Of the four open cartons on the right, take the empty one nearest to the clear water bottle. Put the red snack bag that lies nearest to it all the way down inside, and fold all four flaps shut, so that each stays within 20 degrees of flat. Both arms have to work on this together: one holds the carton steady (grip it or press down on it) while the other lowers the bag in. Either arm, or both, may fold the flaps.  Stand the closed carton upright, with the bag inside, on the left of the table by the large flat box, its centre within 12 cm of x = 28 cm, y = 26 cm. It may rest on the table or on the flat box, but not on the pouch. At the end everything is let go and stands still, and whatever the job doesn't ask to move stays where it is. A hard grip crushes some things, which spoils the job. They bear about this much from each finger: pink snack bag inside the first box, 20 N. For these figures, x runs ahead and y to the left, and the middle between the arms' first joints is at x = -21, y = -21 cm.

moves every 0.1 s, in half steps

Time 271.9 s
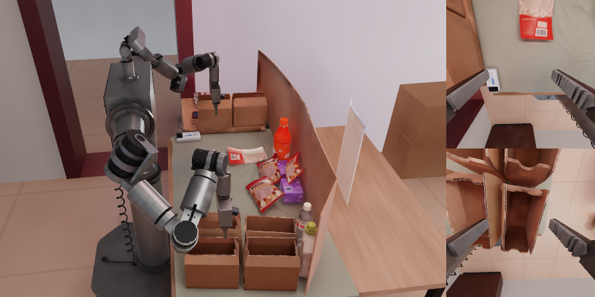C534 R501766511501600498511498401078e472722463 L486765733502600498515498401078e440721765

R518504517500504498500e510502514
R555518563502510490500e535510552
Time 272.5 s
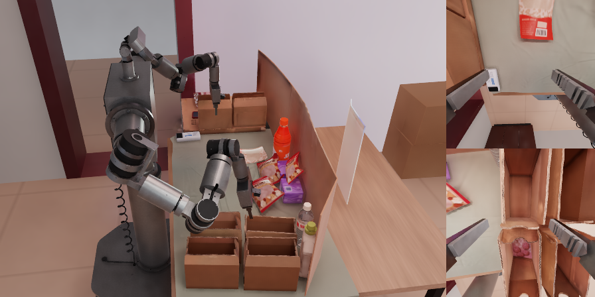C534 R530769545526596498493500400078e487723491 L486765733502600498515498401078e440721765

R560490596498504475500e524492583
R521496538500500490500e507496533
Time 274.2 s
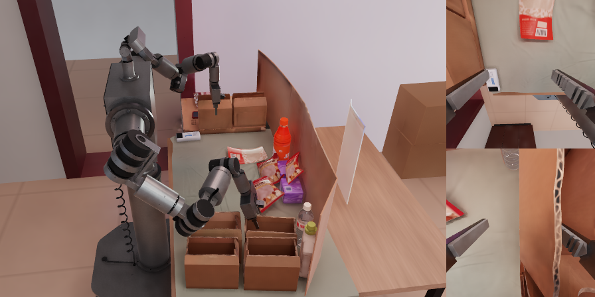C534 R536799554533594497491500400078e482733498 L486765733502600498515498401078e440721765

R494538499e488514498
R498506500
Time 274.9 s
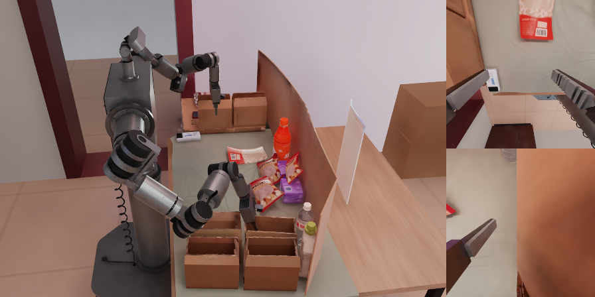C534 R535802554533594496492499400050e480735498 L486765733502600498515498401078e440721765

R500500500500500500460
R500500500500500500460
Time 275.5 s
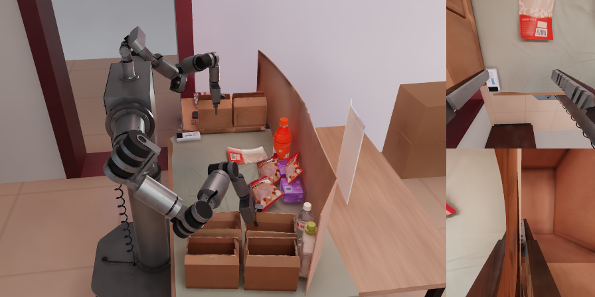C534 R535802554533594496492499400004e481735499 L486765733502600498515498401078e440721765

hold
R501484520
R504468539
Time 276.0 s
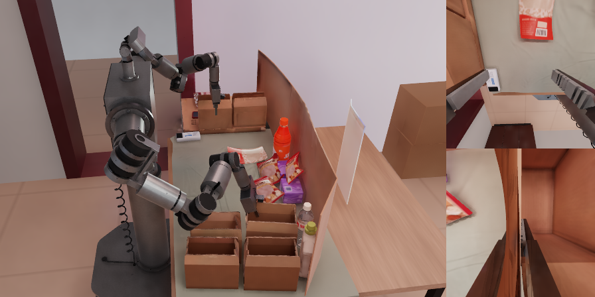C534 R537794564533594496492499400004e484731508 L486765733502600498515498401078e440721765

R510438597
R510436597
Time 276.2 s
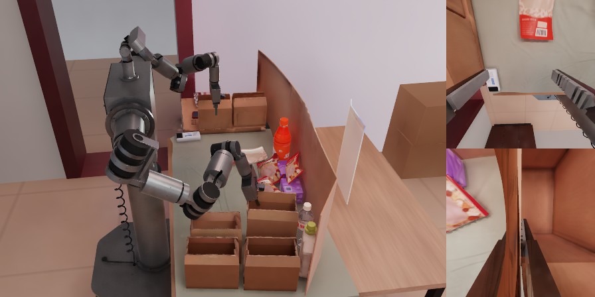C534 R538788574533594497492499400004e487727517 L486765733502600498515498401078e440721765

R505462557
R502490516e496502516
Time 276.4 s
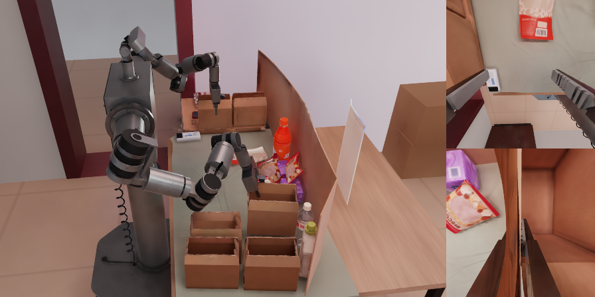C534 R539784579534594497492500400004e488724522 L486765733502600498515498401078e440721765

Re494510501
hold
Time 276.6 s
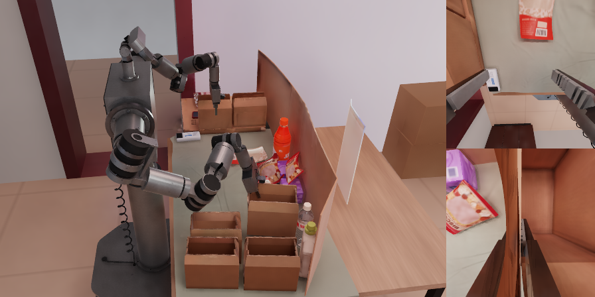C534 R539785579534594497492500400004e487725522 L486765733502600498515498401078e440721765

hold
hold
R498506510502494500497e498504502
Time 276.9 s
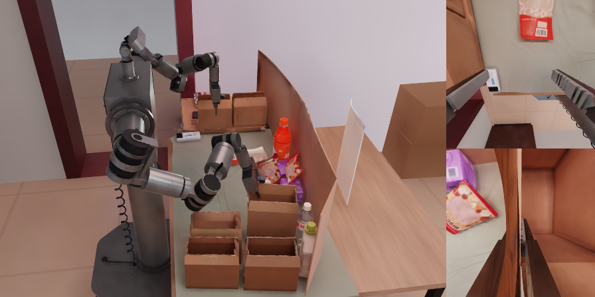C534 R538785579534594497492500400004e487725523 L486765733502600498515498401078e440721765

R497526534502480502497e490510515
R495546558500464502497e483514530
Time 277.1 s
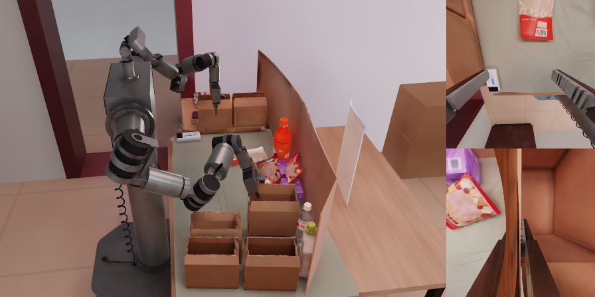C534 R538789583533594500503500400004e486726524 L486765733502600498515498401078e440721765

R491558575500454500497e478516539
R489556575500452500497e476516539
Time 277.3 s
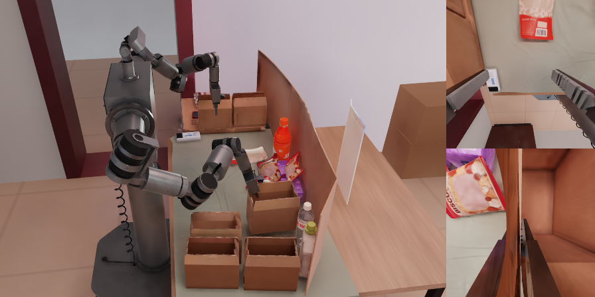C534 R537795591532594506521499402004e484728528 L486765733502600498515498401078e440721765

R488548563500458498497e477514533
R492528541502476498497e485510520
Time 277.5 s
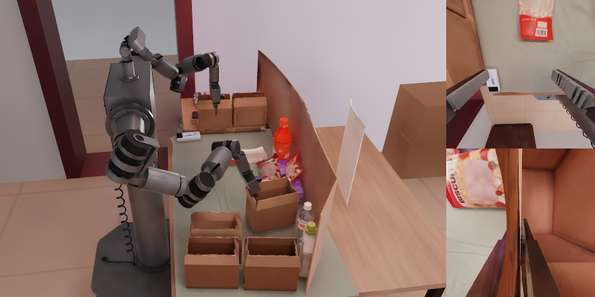C534 R536799597532594511534499406004e482729531 L486765733502600498515498401078e440721765

R498510516502492500497e493504509
R499502504
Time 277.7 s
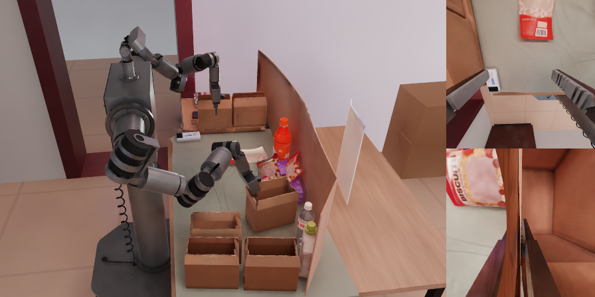C534 R536800598532594512536500407004e481730532 L486765733502600498515498401078e440721765

hold
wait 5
R494500511500492500497e501496504
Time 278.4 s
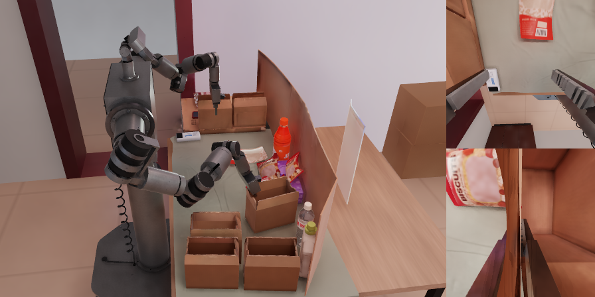C534 R536800598531594512537500407004e481730532 L486765733502600498515498401078e440721765

R476496541500476500497e504488513
R452494576500456500497e507476523
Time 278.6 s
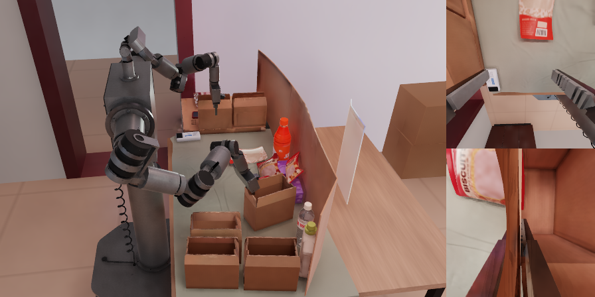C534 R532800604530594515548499412004e481728534 L486765733502600498515498401078e440721765

R435494595502442500497e509468532
R425496596502438500497e509462534
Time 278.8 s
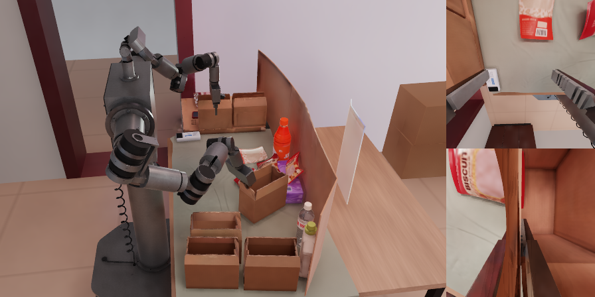C534 R525800614525594522567500426004e482724537 L486765733502600498515498401078e440721765

R422498585500438500497e507460535
R429502566500446500497e503466533
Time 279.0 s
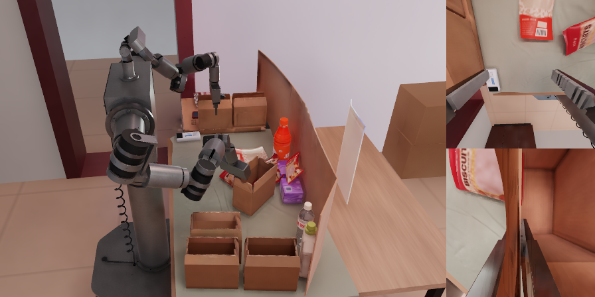C534 R516800623519594527582500443004e483721541 L486765733502600498515498401078e440721765

R444504546500460500497e502474525
R468504525500476498497e502482516
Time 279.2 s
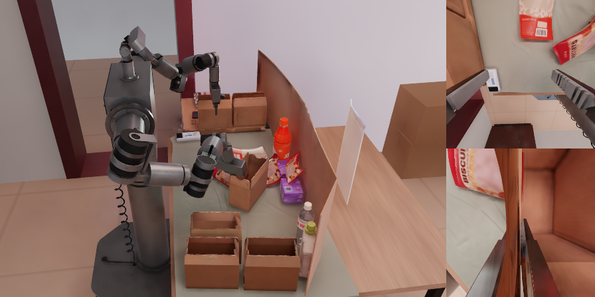C534 R511800627516594530589499454004e483718543 L486765733502600498515498401078e440721765

R486502510500490500497e501492506
hold
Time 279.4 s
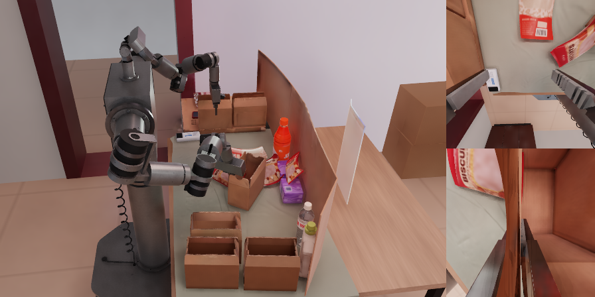C534 R510801628515594530590499456004e483717544 L486765733502600498515498401078e440721765

hold
hold
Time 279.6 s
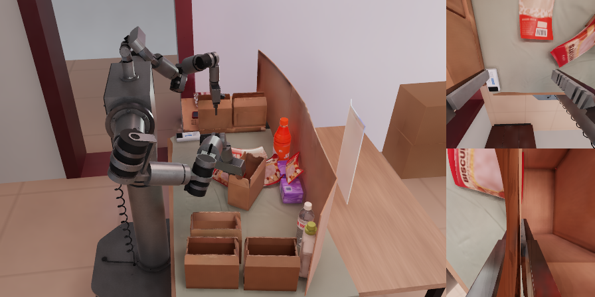C534 R510801628515594530590499456004e483717544 L486765733502600498515498401078e440721765

hold
L501504496498502502500e498504498
L499518482490504502500e495512495
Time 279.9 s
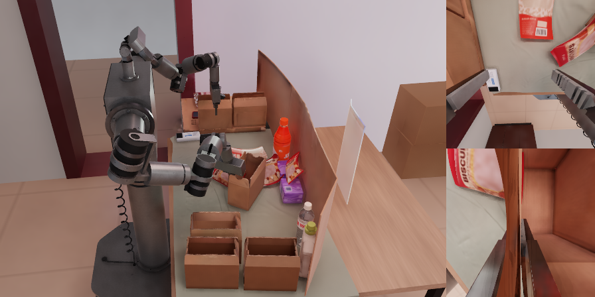C534 R510800628515594530590499456004e483717544 L486765732501600497514496401078e440722764

L498534463479506505500e489524492
L498548449470510510500e486534486
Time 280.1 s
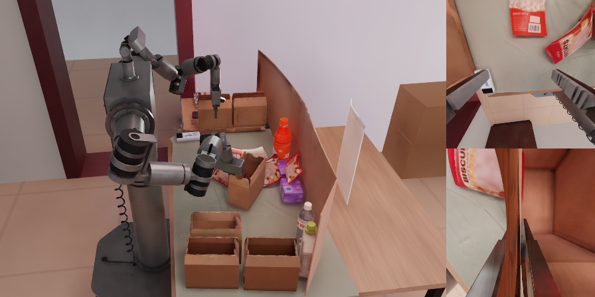C534 R510800628515594530590499456004e483717544 L486770728498599488511488401078e438725763

L498558435460510508500e481544479
L498564423452508507500e471552475
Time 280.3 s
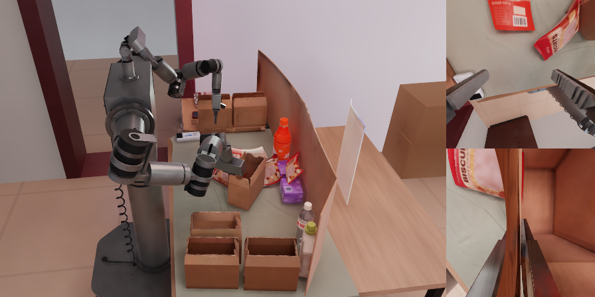C534 R510800628515594530590499456004e483717544 L486776721495596472508472404078e436730761

L496568419449506504500e468556473
L500568419445500500500e460558470
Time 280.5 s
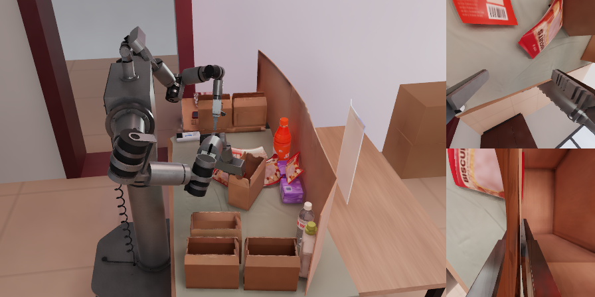C534 R510800628515594530590499456004e483717544 L486784712494589454506454411078e432736758

L503566426446494496500e456556467
L506566432446488494500e451556464
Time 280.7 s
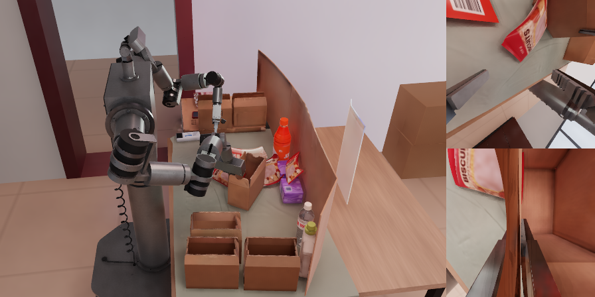C534 R510800628515594530590499456004e483717544 L487791705497577437507437423077e427742755

L508566447453480491500e451550464
L510566461459474490500e447546464
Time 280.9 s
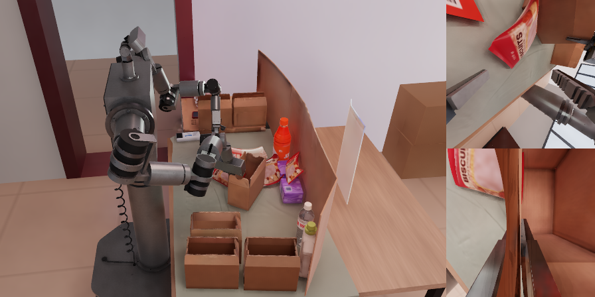C534 R510800628515594530590499456004e483717544 L488798700506565425509424435077e422747751

L504572476467472491500e449540464
L502566488473470492500e452534468
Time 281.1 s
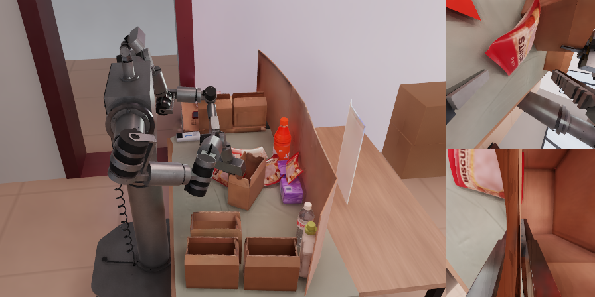C534 R510800628515594530590499456004e483717544 L489806698517556419513417446077e416751747

L496566497481470495500e454528471
L493556503486474496500e463522474
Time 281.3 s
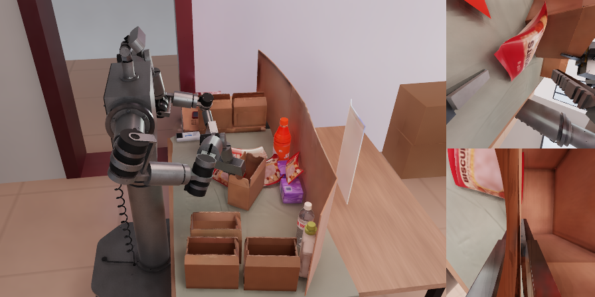C534 R510800628515594530590499456004e483717544 L488813698526550418516413453077e412754744

L491544505490482497500e472514482
L495526503496490499500e485508490
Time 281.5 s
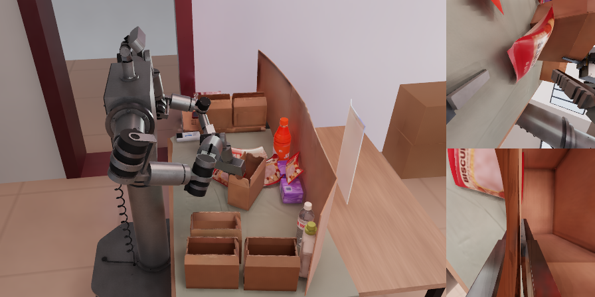C534 R510800628515594530590499456004e483717544 L487817698531548418518412456077e409755743

L498510502e493504495
hold
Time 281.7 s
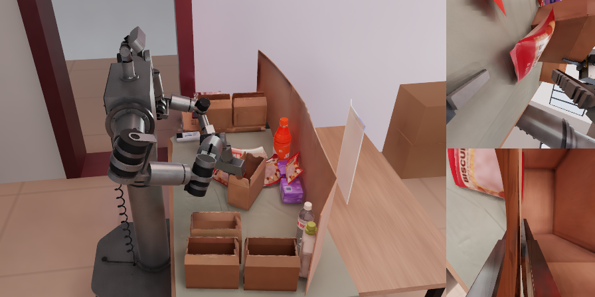C534 R510800628515594530590499456004e483717544 L487817698532547418518412456077e409756742

hold
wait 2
L517512454e512508474
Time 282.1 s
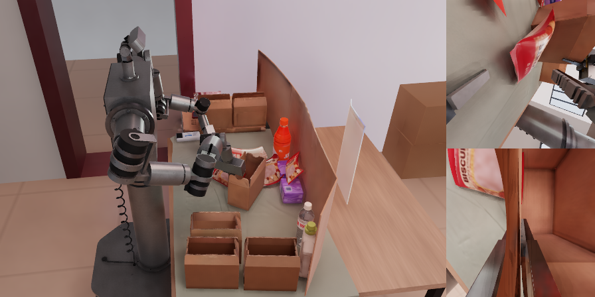C534 R510800628515594530590499456004e483717544 L488818696532547418519412456077e410756740

L551528366500498500500e538518425
L558522347e543516416
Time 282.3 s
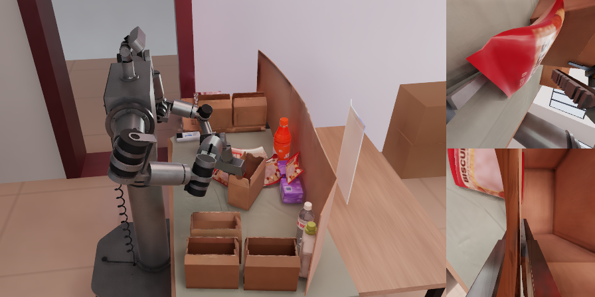C534 R510800628515594530590499456004e483717544 L493821681533547418519412457077e413758733

L528506425e522506459
L508500485
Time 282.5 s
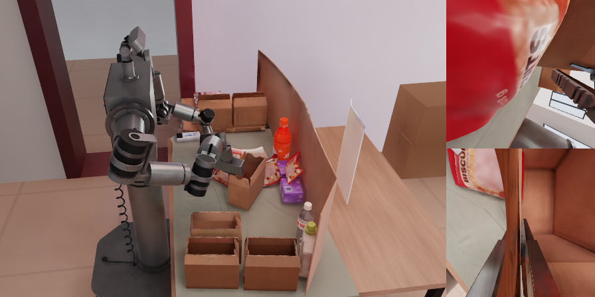C534 R510800628515594530590499456004e483717544 L496822675533547418519412457077e415758729

hold
hold
hold
